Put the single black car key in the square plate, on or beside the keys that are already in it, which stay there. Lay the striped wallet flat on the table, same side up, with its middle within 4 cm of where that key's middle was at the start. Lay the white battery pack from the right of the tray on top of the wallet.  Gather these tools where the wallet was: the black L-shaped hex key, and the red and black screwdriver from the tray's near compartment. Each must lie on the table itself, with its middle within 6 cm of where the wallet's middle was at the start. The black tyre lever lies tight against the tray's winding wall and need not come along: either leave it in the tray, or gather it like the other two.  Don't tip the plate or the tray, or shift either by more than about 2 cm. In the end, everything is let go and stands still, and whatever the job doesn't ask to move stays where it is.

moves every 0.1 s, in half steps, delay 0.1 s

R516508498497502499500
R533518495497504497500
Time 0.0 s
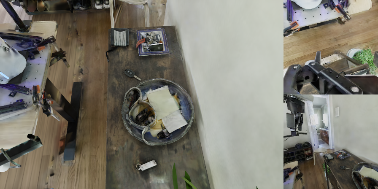C563 R414588382477595521523484596088e312515375

R568536491493510494500
R597554488489514494500
R625570483486520493500
R643580479482522492500
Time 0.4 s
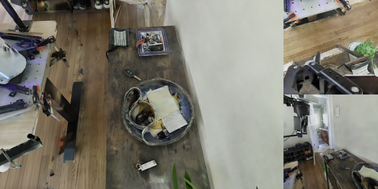C563 R427596381484597519529486595088e321512375

R654584475482524492500
R660582472480524493500
R665578470480524493500
R668578471480522493500
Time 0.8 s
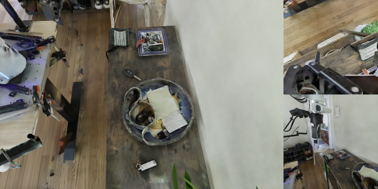C563 R446607379491599513539491592088e337507376

R663576471480522493500
R660574472482522492500
R643564475482518494500
R627554477484516494500
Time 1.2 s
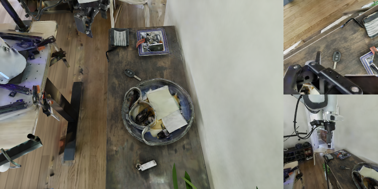C563 R467619376497600506548496588088e358505376

R601538482487512495500
R578526485490510496500
R551510487492506497500
R532500489495504498500
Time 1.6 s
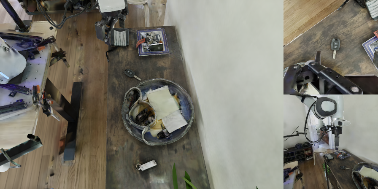C563 R479626374499600502552499585088e371507376

R521494489
R516492491
R514492492
R512494493
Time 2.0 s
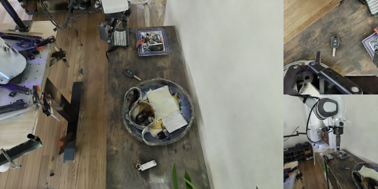C563 R480625374500600502553499585088e372508375

R510496494
R507498495
R503500497
hold
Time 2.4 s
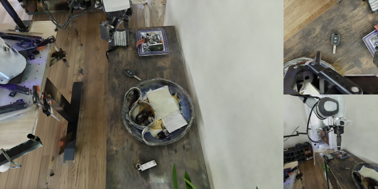C563 R481625373500600500553500585088e373508375

hold
hold
hold
hold
R503514497500500500460
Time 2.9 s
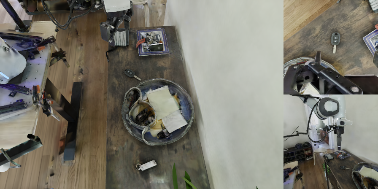C563 R481625373500600500553500585087e374508375

R508530492500500500460
R517564484500500500460
R529594475500498500468
R533622471500498500477
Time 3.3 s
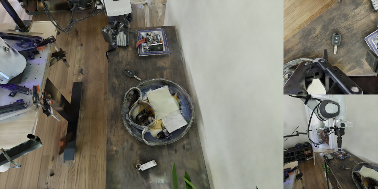C563 R483633371499600500554500584054e380510374

R537638469500496500486
R533628475502496499495
R528612480
R522582486
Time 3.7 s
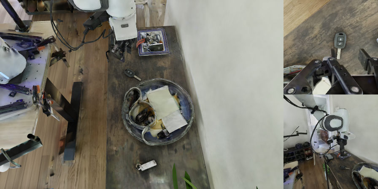C563 R486652369498600500554501584044e391515373

R517556489
R514528492498496496500
R510510492498496496500
R508500492498496496500
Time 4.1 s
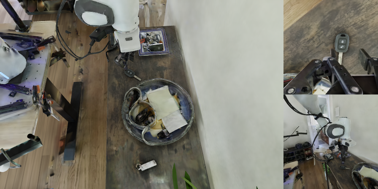C563 R487658368498600501554500584044e396518372

R505498491
R503498492
R501500493
R501500493
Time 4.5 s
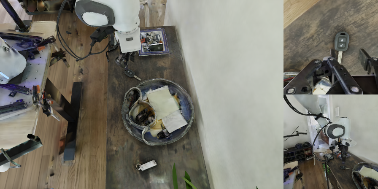C563 R488657367499600500553500585044e397518372

hold
hold
R497500503
R495502504
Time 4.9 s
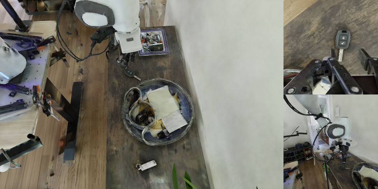C563 R488657367500600500552500585044e397518372

R494502502
R496502500
R496500500
hold
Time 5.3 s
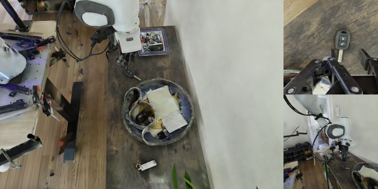C563 R488658367500600500552500585044e397518372

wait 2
R498514501
R497530503
R497556503
R499576503
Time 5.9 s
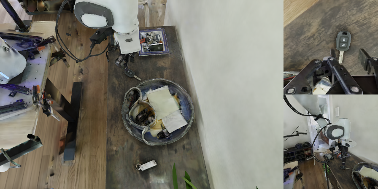C563 R487660367500600500552500585044e398519372

R501578502
R504572500
R507554501
R509540501
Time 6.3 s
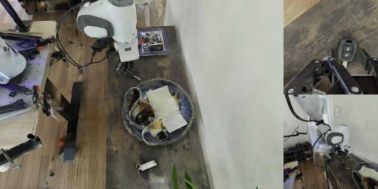C563 R486672368500600500552500585044e403523372

R513526501
R513518501
R515510500
R514506498
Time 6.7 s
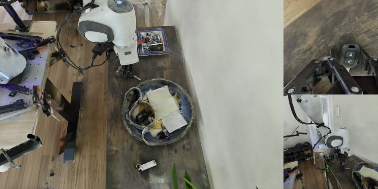C563 R486674368500600500552500585044e405525372

R514504498
R515504500
R515504500
R513504501
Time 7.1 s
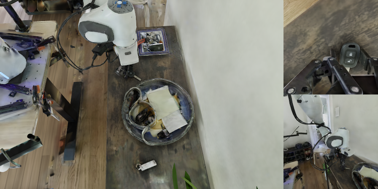C563 R486674368500600500552500585044e406525372

R508506499
R504504498
hold
hold
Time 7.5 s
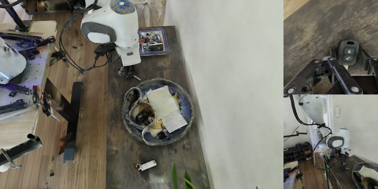C563 R488675367500600500552500585044e407526372

R496498502
R496496502
R494496502
R494496502
R496496502
R496496502
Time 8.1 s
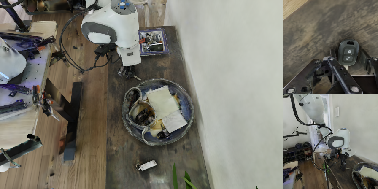C563 R488675368500600500552500585044e407526372

R498496501
R498496501
R498496501500500500460
R498496501500500500460
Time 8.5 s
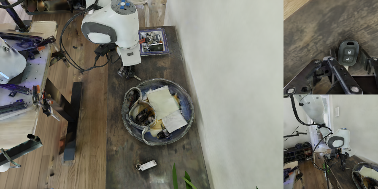C563 R488675368500600500552500585037e407526372

R498496501500500500460
R497498499500500500468
R497482499500500500468
R497468499500500500468
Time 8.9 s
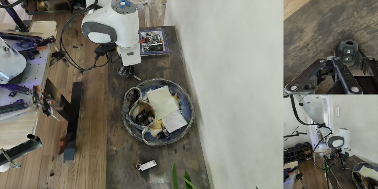C563 R488674368499600500552500585032e406525372

R497438499
R497412499
R505396511499488498490
R511390521499474498490
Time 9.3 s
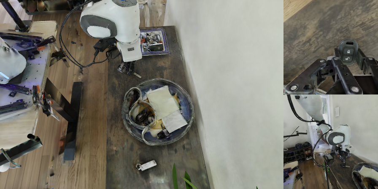C563 R489665368499600500552501586032e402522372

R518414534499448498490
R526438541497426499490
R537464547497410499490
R546480552497404497490
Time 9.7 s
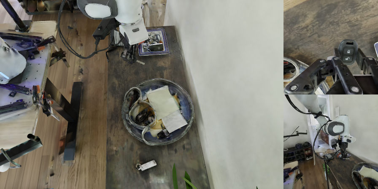C563 R492651375501600499519501598032e396518374

R560488560497402497490
R569492567495402498490
R584500578496402500490
R595506588496400500490
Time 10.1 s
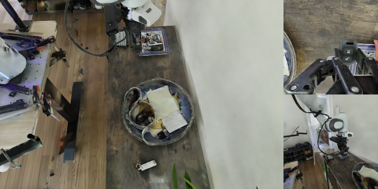C563 R500647386503600497470503595032e399520376

R601512592497400499490
R604518593497400499490
R596522586497402499490
R591524577497402499490
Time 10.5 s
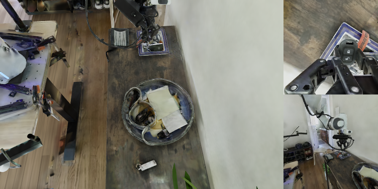C563 R510647399504600497433505574032e405524377

R578526563497404499490
R569528551497406499490
R557528537499418498490
R548528528499428498490
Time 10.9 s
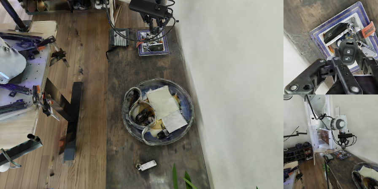C563 R517648407506600497407506537032e411530378

R538530519502450499490
R531530513502466499490
R525526509504478498490
R523520508504486498490
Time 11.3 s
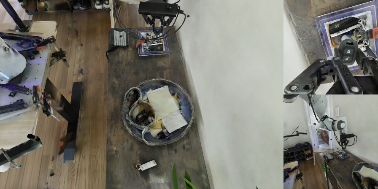C563 R520651409506600497402506518032e414533378

R520514507504490498490
R520510507503492497490
R518510506503492497490
R518512506504494498490
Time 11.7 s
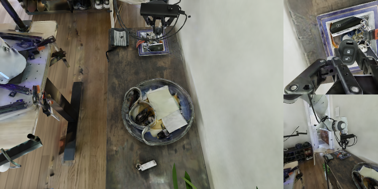C563 R520652409506600498401506516032e415535377

R517512504
R514510503
R510506502
R506502504
